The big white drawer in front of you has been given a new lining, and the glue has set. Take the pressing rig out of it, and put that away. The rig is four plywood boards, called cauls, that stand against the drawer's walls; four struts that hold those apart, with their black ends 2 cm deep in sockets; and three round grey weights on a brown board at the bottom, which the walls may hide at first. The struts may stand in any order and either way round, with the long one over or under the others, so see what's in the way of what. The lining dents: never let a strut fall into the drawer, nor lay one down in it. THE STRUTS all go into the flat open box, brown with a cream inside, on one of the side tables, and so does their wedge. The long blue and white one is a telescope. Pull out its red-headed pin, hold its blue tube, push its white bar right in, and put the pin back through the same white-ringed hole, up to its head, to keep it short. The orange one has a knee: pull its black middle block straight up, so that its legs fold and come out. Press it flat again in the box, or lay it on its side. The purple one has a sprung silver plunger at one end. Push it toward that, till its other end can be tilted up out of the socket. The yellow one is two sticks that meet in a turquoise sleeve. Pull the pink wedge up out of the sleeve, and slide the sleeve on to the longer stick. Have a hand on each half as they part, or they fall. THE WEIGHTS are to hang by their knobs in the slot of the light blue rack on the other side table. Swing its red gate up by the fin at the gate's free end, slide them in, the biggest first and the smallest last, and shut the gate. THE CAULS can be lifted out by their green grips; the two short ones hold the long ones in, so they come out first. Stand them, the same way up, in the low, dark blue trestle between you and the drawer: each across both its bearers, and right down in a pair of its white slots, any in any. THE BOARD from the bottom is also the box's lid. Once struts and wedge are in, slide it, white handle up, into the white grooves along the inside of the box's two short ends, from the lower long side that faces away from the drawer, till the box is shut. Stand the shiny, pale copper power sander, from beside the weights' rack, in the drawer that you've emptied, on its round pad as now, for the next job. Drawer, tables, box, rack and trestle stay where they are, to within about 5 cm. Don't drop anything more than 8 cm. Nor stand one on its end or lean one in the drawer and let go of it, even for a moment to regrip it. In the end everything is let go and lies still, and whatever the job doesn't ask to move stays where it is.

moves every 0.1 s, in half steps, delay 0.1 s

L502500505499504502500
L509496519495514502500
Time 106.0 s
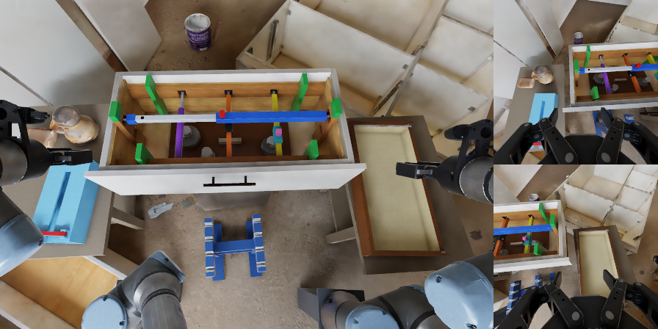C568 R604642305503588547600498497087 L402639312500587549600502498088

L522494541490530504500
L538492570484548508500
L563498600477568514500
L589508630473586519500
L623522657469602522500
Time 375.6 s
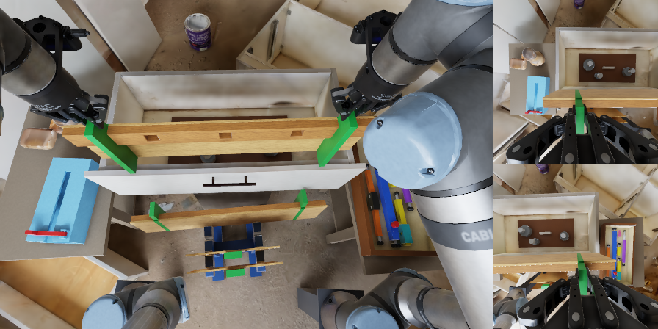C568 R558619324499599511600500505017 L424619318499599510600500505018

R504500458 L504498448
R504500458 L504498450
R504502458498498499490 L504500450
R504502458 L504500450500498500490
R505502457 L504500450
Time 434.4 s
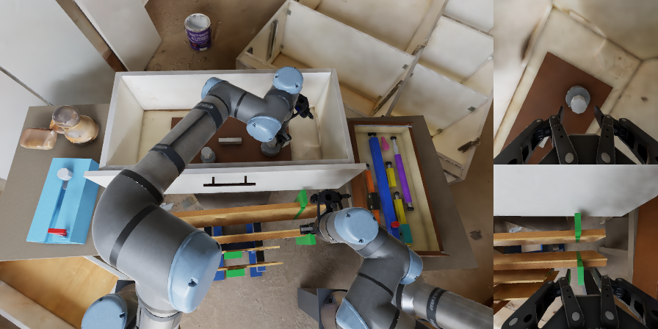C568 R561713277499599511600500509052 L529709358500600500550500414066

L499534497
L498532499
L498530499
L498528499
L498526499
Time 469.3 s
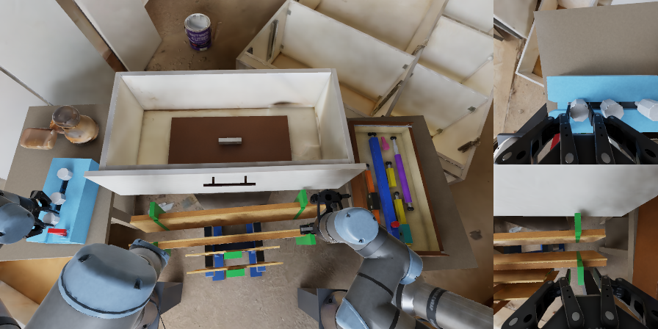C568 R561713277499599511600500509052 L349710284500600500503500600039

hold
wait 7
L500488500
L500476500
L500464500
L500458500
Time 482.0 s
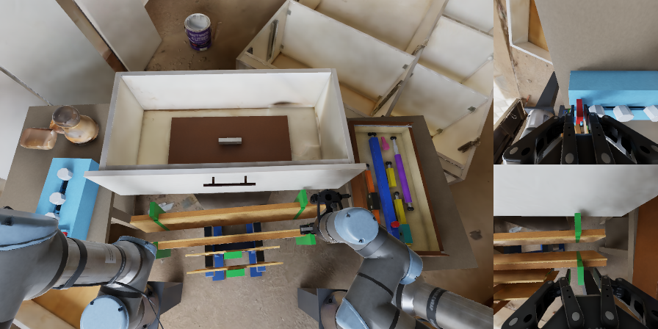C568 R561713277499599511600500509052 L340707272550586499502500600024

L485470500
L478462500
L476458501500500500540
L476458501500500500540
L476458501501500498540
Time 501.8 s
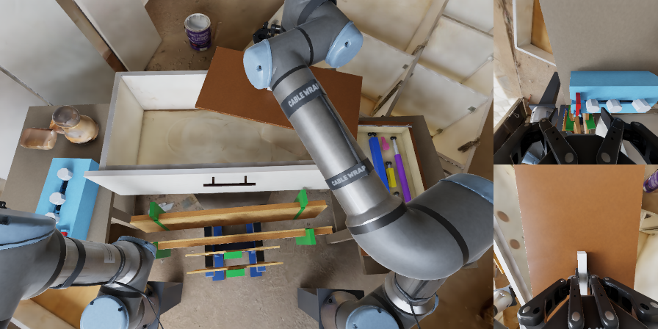C568 R535660375500600501526499597017 L335698273550587499502500600088

R802498482500558500490
R733500480500546500490
R805502449500560500490
R733502454500546500490
R796506417500562500490
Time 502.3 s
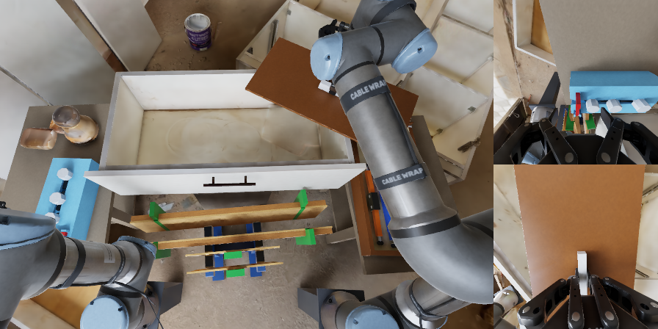C568 R575660373500600501550499586017 L335698273550587499502500600088

R726504429500548500490
R780508389500562500490
R711508408500548500490
R753512365499558502490
R690510392499544502490
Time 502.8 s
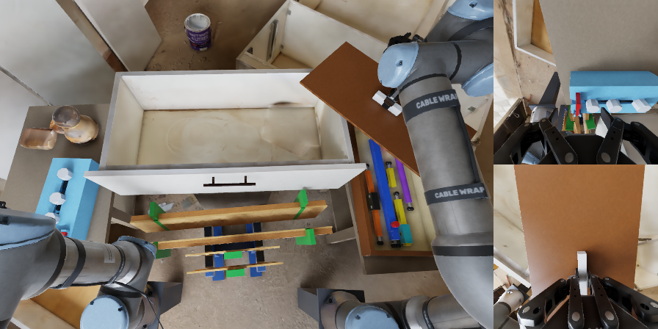C568 R613660361501600501573499569017 L335698273550587499502500600088

R719514353499556502490
R663512383500542500490
R684516349500552500490
R686520328500554500490
R646518357500544500490
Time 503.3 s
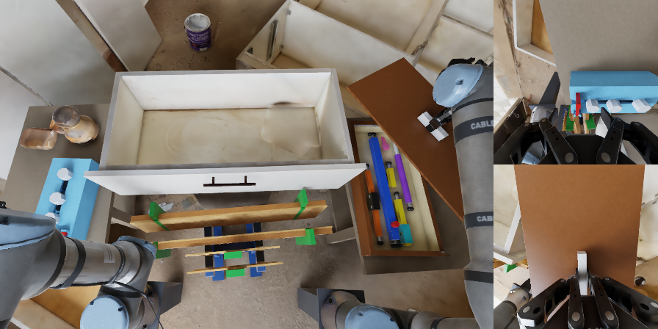C568 R643662342500600500588500548017 L335698273550587499502500600088

R637518351500544500490
R614518365500540500490
R590514388500532500490
R561512421500524500490
R536508450500514500490
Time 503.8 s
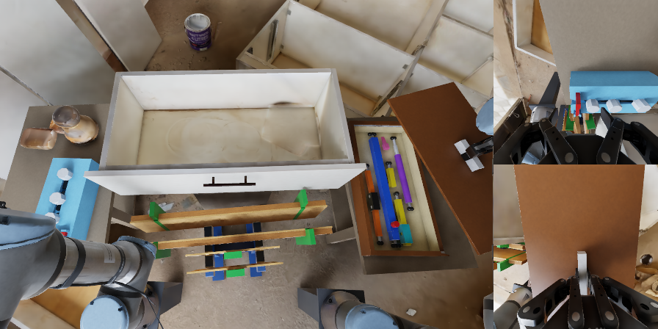C568 R663664320500600501596500528017 L335698273550587499502500600088

R518506473500508500490
R508504486
R504502495
hold
hold
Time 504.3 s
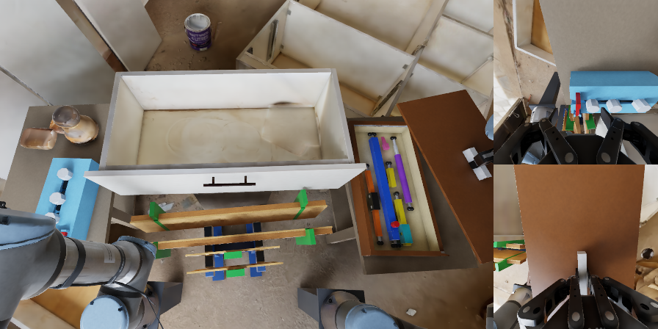C568 R667665316500600501597500523017 L335698273550587499502500600088

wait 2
R516520509500502500490
R563572526500508500490
R626644541500518500490
R688720543499526502490
R664694533499524502490
R684728516499526502490
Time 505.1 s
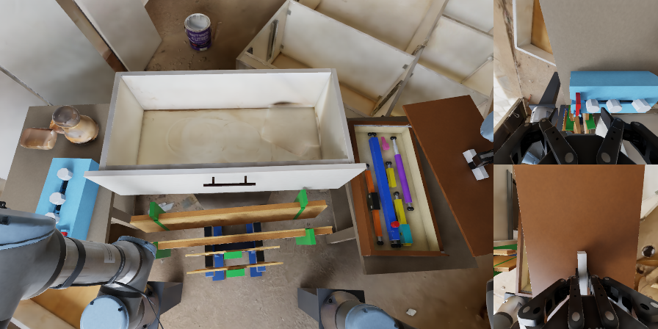C568 R679679320500600501599500517017 L335698273550587499502500600088

R633670503500518500490
R636684489500520500490
R615658485500516500490
R584620485500512500490
R555580488500508500490
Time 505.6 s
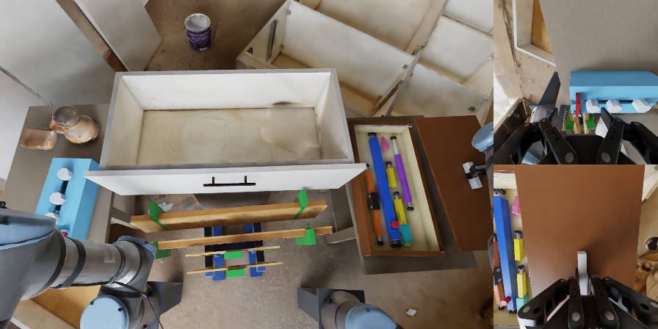C568 R701707321500600501600500505017 L335698273550587499502500600088

R529544493
R514522497
R505510498
R503506499
hold
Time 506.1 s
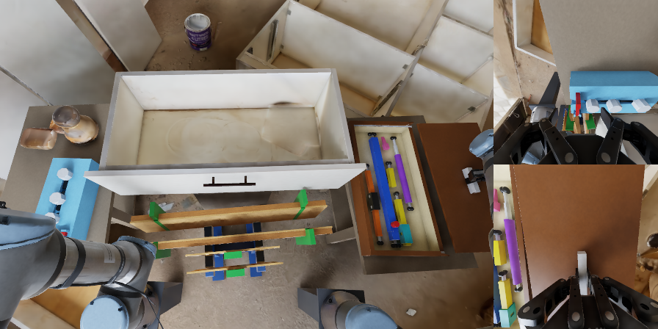C568 R706714320500600501600500503017 L335698273550587499502500600088

hold
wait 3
R489502500
R480504501
R472508499
R465506501
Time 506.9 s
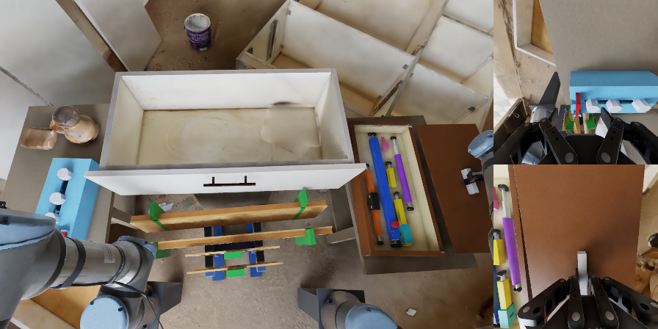C568 R706715319500600500600500503017 L335698273550587499502500600088

R471504501
R471504501
R473502502
R480500502
R480500502
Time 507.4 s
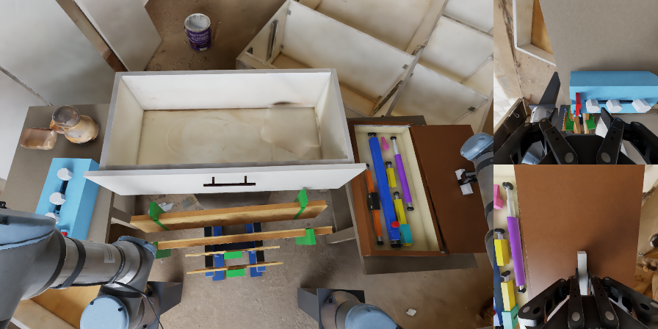C568 R701717319500600500600500503017 L335698273550587499502500600088

R480498502
R480498502
R481498503
R483498504500502500490
R483498504
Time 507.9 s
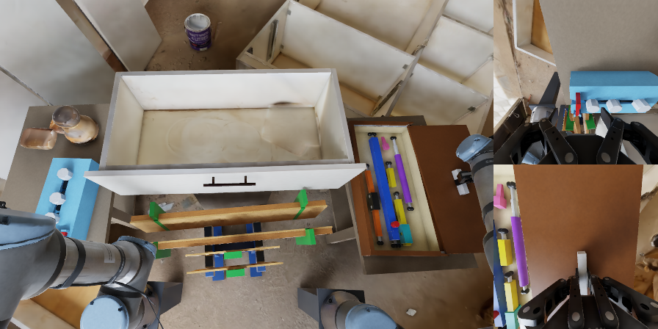C568 R699717319500600500600500503017 L335698273550587499502500600088

R484498502500504500490
R487498501
R486498498
R487496499500504500490
R487496499
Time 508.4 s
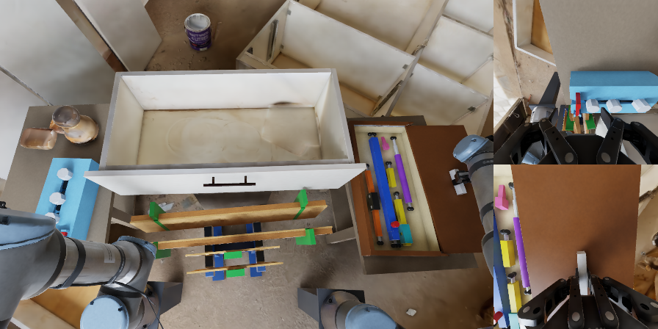C568 R697717319500600500600500501017 L335698273550587499502500600088

R487496499
R487496499
R487498499
R488498497
R488500497
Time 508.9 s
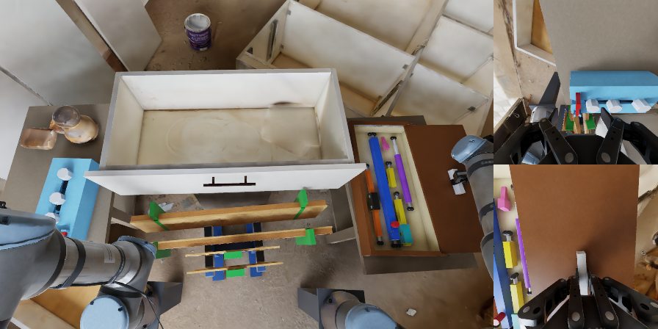C568 R695717320500600500600500500017 L335698273550587499502500600088

R489500495
R489500495
R489502495
R489502495
R489500495
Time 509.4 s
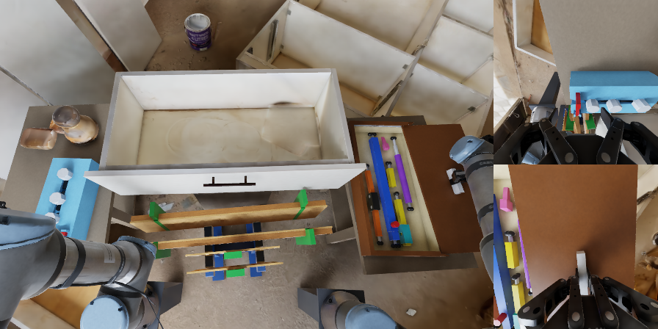C568 R694717320500600501600500500017 L335698273550587499502500600088

R487500495
R487500495
R487500495
R491500496
R493502495
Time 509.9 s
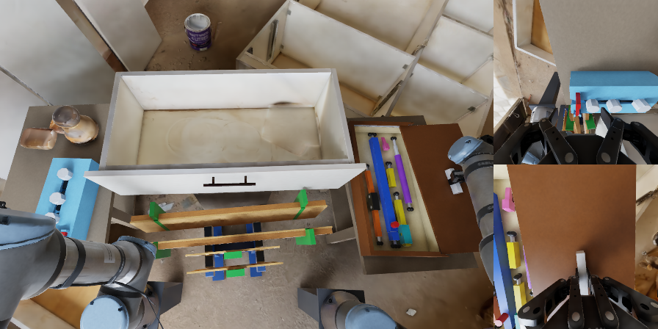C568 R693717320500600501600500500017 L335698273550587499502500600088

R493502495
R495502496
R496502494
R496502494
R496502494
R496502494
R496502494
R496502494
R496502494
R496502494
R496502494
R496502494
R502500496497504501490
R506500496
R509500495497506501490
R512500496500506500490
R514500497500506500490
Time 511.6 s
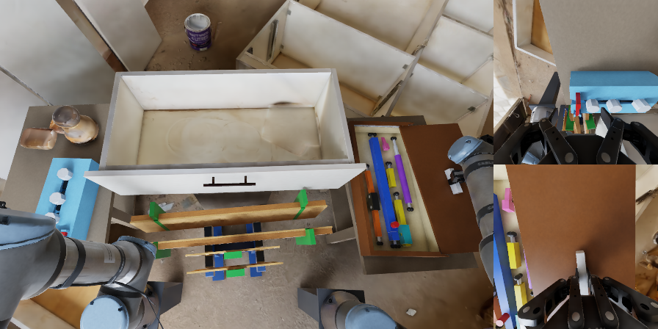C568 R693717320500600500600500500018 L335698273550587499502500600088

R516500498
R515500500
R514498502500504500490
R513498501
R511498500500506500490
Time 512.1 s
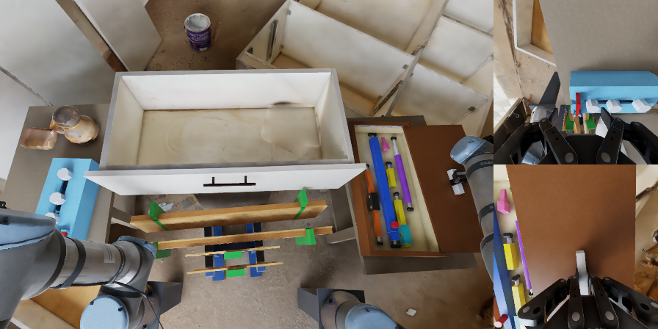C568 R695717319500600500600500497017 L335698273550587499502500600088

R511498500
R510498502
R510498502
R510498502
R510498502500504500490
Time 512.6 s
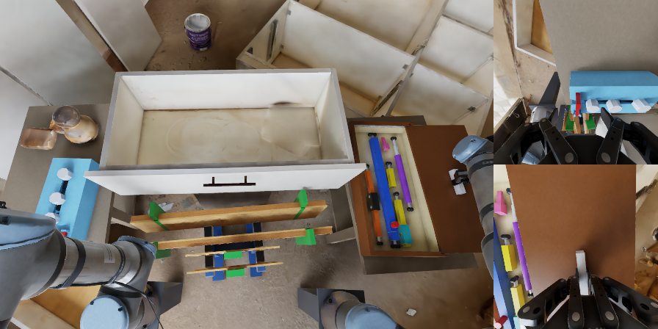C568 R696717319500600500600500495017 L335698273550587499502500600088

R510498502
R510498502
R510496502
R510496502500504500490
R508496501
